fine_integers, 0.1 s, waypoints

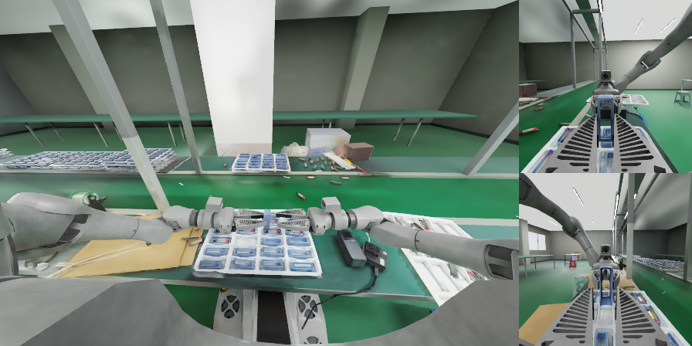R 153 -42 143, 0 100 0, 100 0 0, 38. L 155 25 142, 0 -100 -3, -100 0 0, 25. Base. Camera -236 24 577, 86 2 -50, 1 -100 -2
15328,-4242,14331,-12058,-12125,-12076,3819,15540,2471,14247,12312,-12333,11974,2484,0,0,0

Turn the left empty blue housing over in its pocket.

15528,-4240,14531,-12076,-12144,-12086,3937,15342,2269,14247,12128,-12165,12110,0,-37,0,1
